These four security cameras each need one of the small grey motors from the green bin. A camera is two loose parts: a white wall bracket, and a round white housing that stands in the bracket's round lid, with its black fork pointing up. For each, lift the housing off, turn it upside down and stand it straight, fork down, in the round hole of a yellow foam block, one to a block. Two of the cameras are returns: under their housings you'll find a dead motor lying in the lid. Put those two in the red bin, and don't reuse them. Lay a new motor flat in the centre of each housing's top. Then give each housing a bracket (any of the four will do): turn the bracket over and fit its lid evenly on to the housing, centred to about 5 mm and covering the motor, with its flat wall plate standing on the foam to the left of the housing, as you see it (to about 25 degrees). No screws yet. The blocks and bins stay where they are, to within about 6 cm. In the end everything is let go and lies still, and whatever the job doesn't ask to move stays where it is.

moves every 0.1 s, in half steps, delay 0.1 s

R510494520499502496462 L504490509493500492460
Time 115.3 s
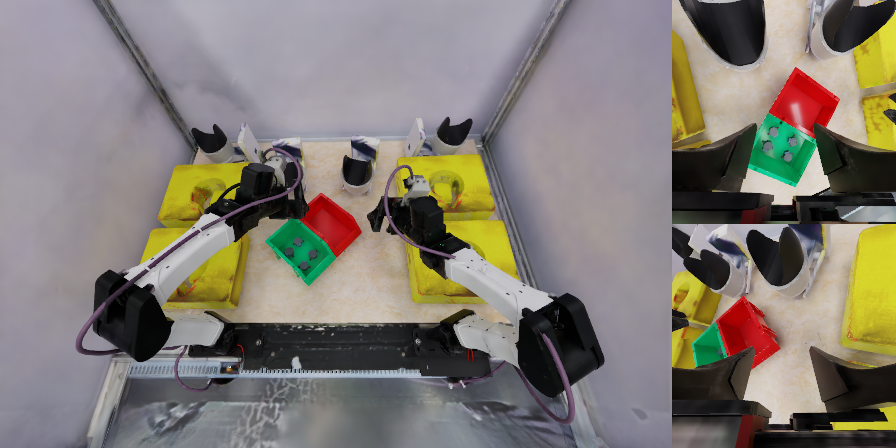C561 R526680359461543581590537524084 L462675363533565568594475479084

R519488542496504495462 L507480519486500486460
R542476578494508491473 L517460536479504474463
R556454609498510490500 L528436549476506462490
R573442628500510489500 L540416553472510451494
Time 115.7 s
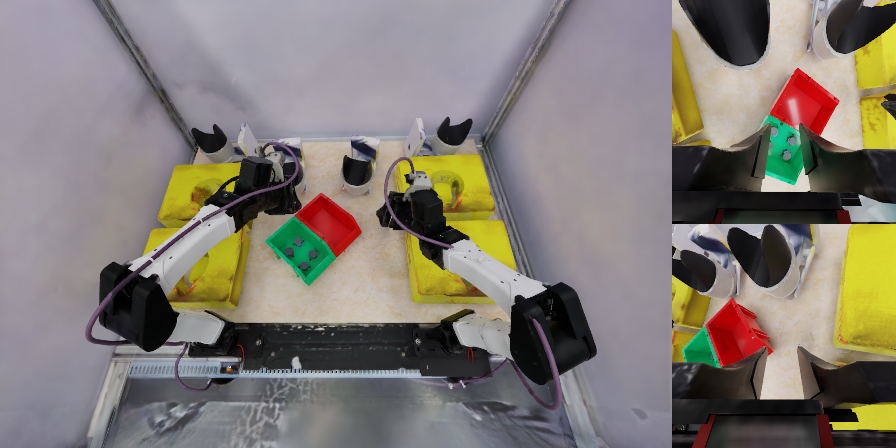C561 R530682365466548581592536517046 L462675366535569564593469482039

R581446633498508490500 L549410547464516443500
R593458631494506490500 L553410541458520437500
R599464629493504492500 L555412534454522434500
R604468620493502494500 L551414525451526431500
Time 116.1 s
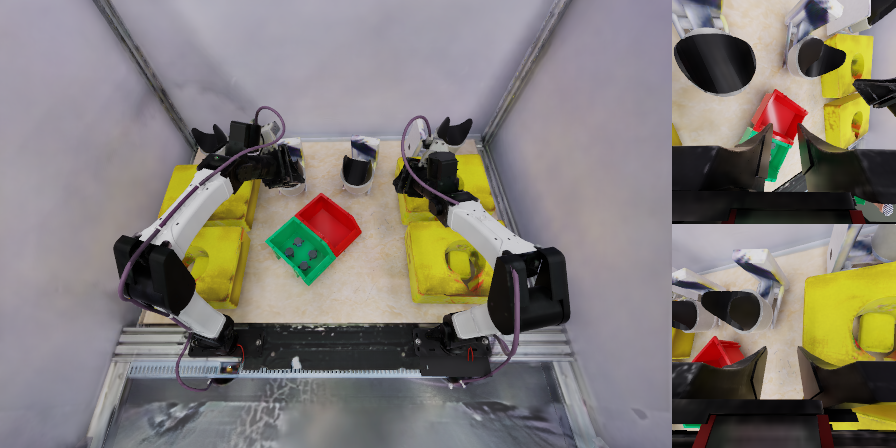C561 R545676387476551582594533507046 L467662378553566553583446484036

R604468616496500495500 L549412519452528429500
R607468612499496498500 L541406516454530428500
R608466610502496499500 L535404512454530428500
R611462606507494501500 L527400509459532430500
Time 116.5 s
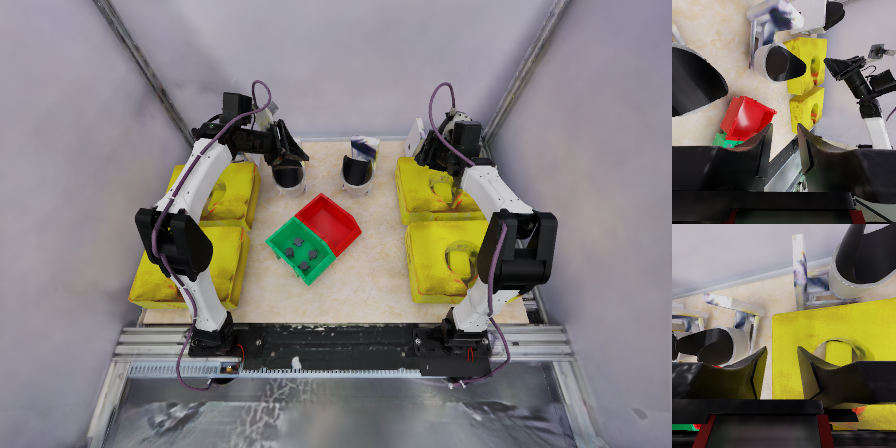C561 R563673407481554582595532500046 L472652387576554536561421491036

R610458603511492500500 L522400502464532431500
R604456594516490502500 L533404487477532442500
R598452590520490501500 L547408477490530452500
R577456579522490500500 L545428471498522468500
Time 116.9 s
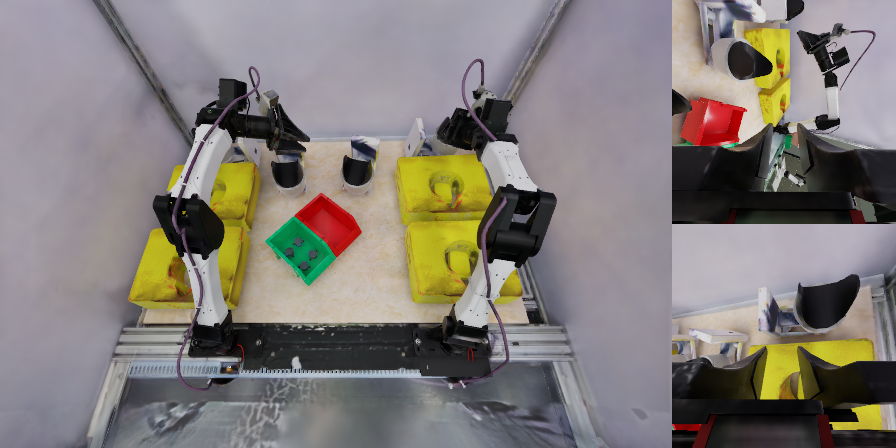C561 R583669424482550585594534500046 L475643392591535521536407498036

R560458575523490497500 L536446473503514480500
R531470556520490496500 L527462476504510488500
R513480542516490496500 L515470479503508490500
R503484523512492497500 L507460480505506491500
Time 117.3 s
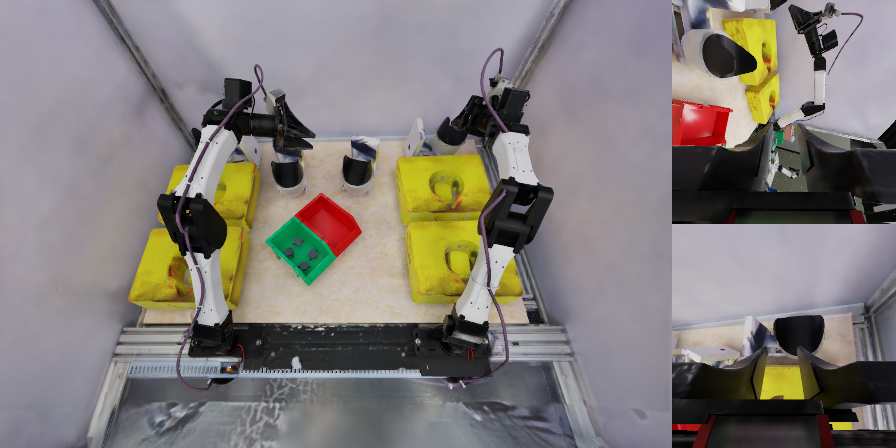C561 R593668435481544588594534503046 L479640391594529517529404499036

R502474516512494497500 L504458479508506493500
R503466512513494495500 L504460477506506493500
R503462512513494495500 L504460477506506493500
R504462511513494495500 L504462479506506493500
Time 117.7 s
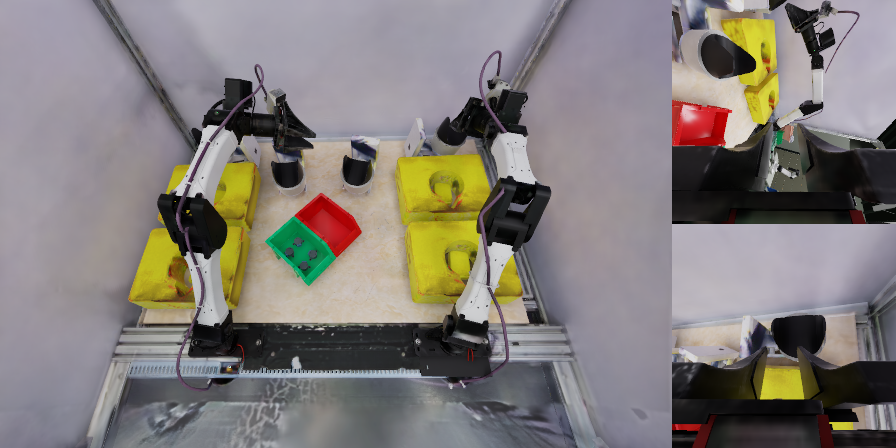C561 R592670436480544587594535504046 L479640391595528517528404499036

R504462511513496495500 L503468481507506495500
R504470509511496496500 L504480488503504497500
R505484507507498497500 L504496494
R505492502 L503504501
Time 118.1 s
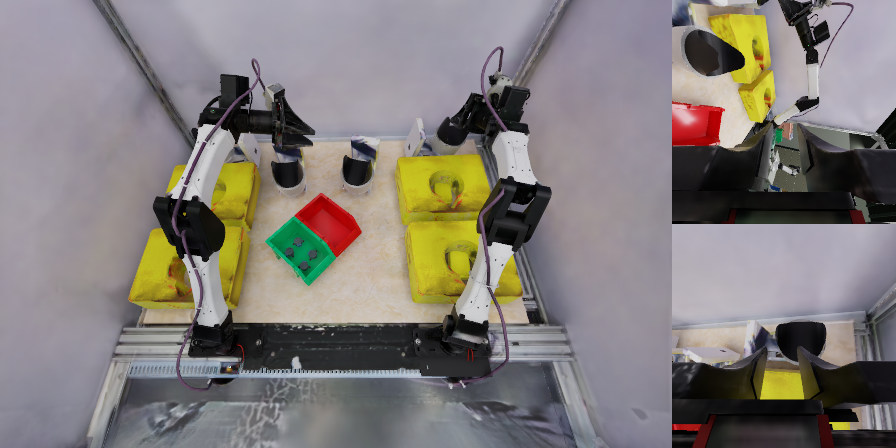C561 R592666437479540589594533508046 L479634388596525515525403496036

R505496502 L501506504
R504500500 L500506504
L500506504
L500506504
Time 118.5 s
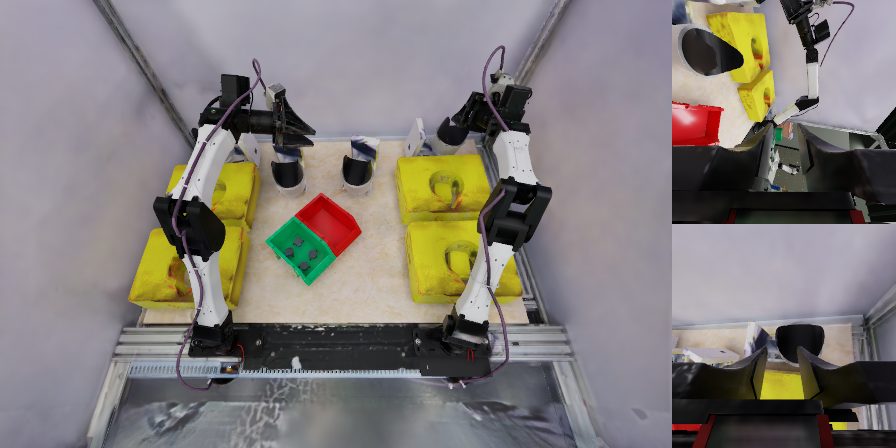C561 R593665438478539590594532508046 L480634388596524515525403496036

L500506504
L500506504
L500506504
L500506504
L500506504
L500506504
L500506504
L500506504
L500504504
L500504504
L500504504
L500506504
L499506503
L499504503
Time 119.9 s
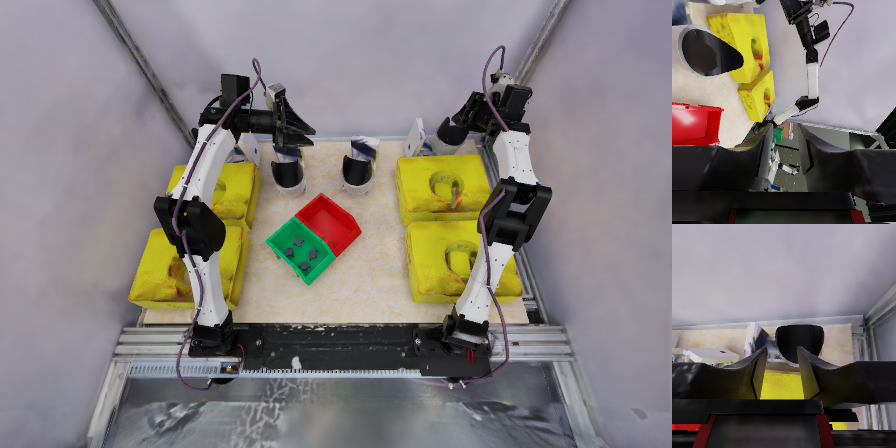C561 R593665438479539590594532509046 L480634388596524515525403495036

hold
hold
hold
hold
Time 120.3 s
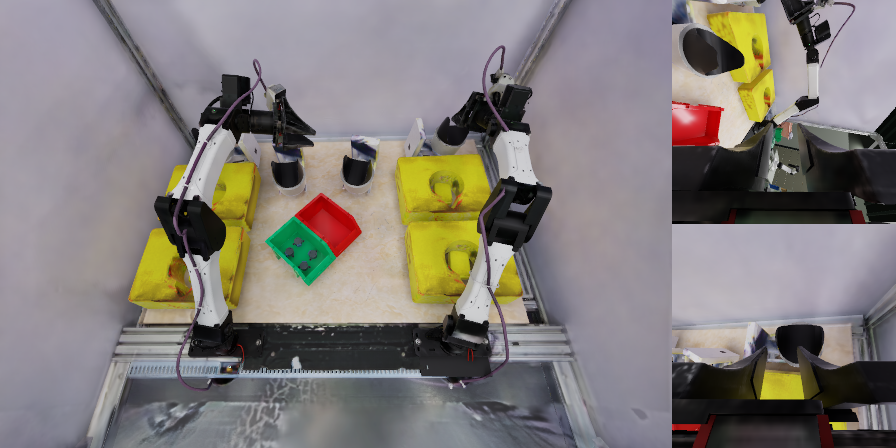C561 R593665438479539590594532509046 L480635388596525514525403496036

hold
R485504495500506496500
R468504491500510489500
R465508494501512487500
R461482498507510486500
R470454521518506486500
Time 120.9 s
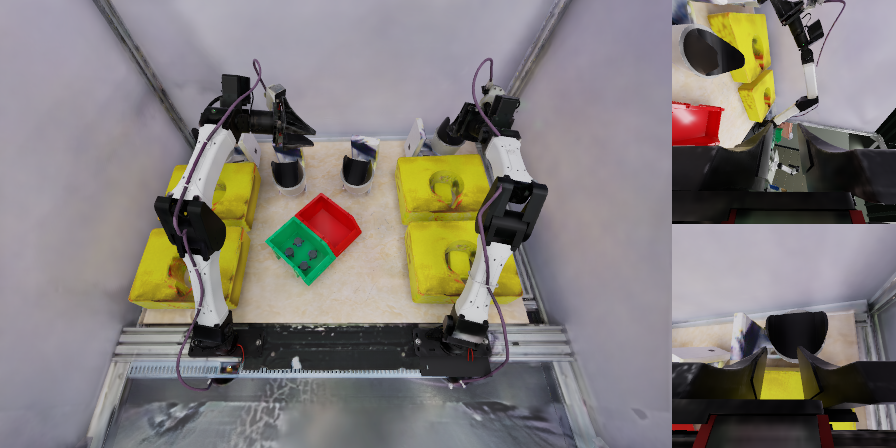C561 R591676437483546587595531502046 L480635388596525515526403496036

R487448533522506489500
R494462539519506493500
R495480541515504494500
R495490536511502496500
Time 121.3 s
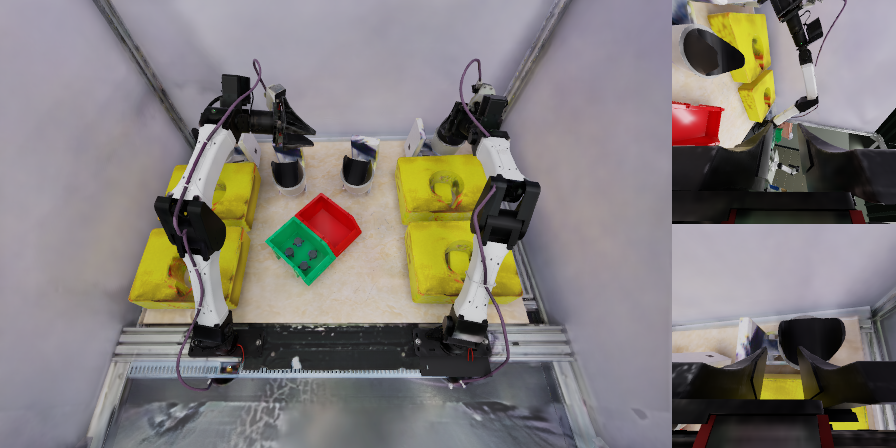C561 R587674440486542590596527502046 L480635388596525515526403496036

R488502530506500498500
R484500526
R485490527508500499500
R487486522508500499500
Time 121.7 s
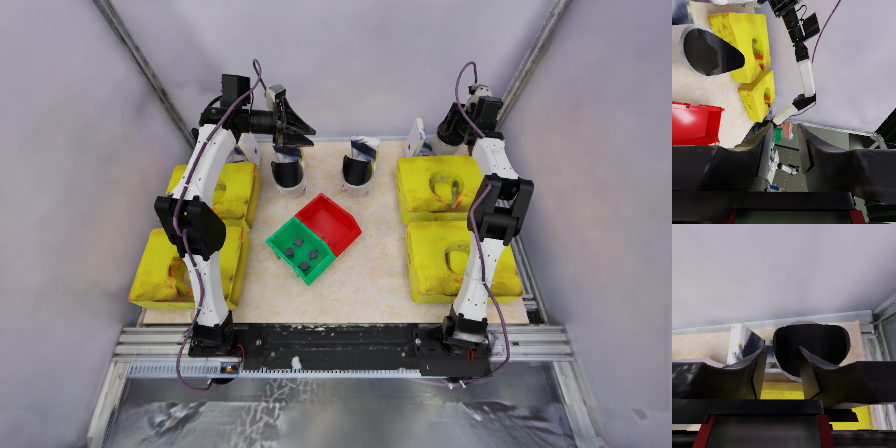C561 R587679444487542590597526502046 L480635388596525515526403496036

R488484520508500499500
R489484522508500499500
R488480520508500499500
R495476515509500501500
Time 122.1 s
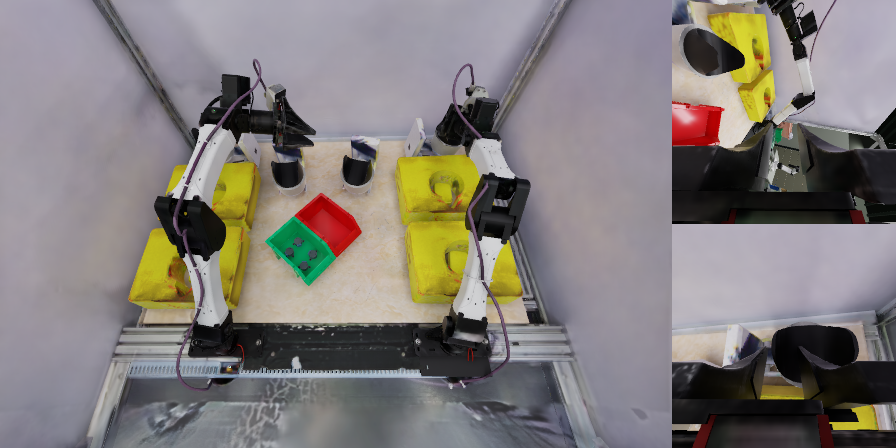C561 R587681446487542590597526502046 L480635388596525515526403496036

R499474509507498501500
R501470508507500501500
R501470508506500500500
R495472509506498500500
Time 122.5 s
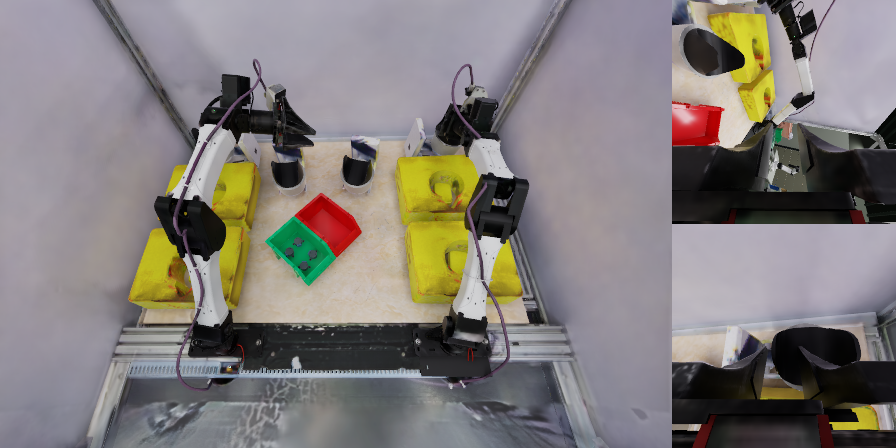C561 R587681446487541590597526502046 L480635388596525515526403496036

R494476507
R496480506
R495482504
R495482504
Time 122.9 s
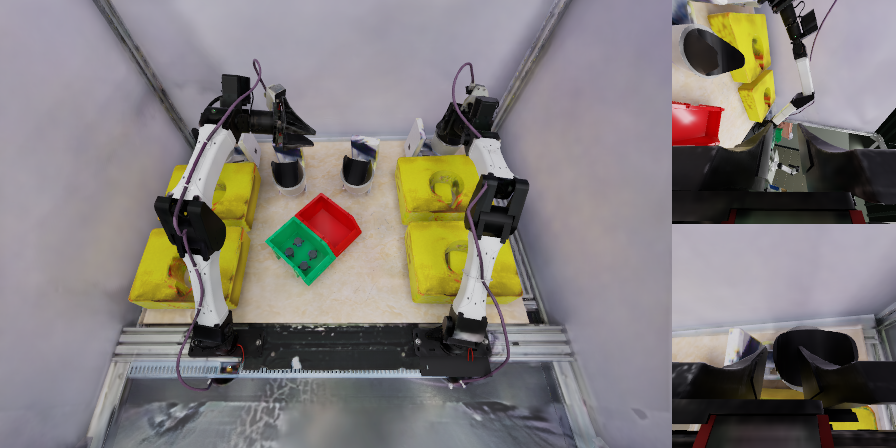C561 R587680447487540591597525502046 L480635388596525515526403496036

R496488501
R496490501
R497496499
hold
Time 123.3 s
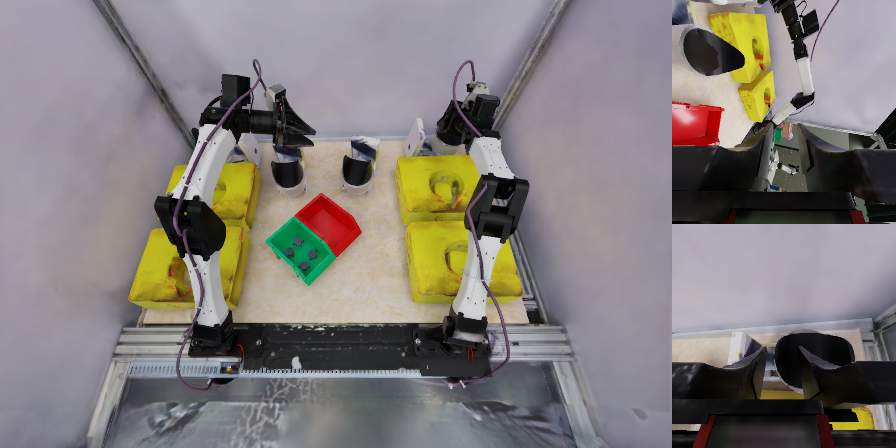C561 R587678448487539591597525503046 L480635388596525515526403496036

hold
hold
R499502498500500500460
R499502498500500500460
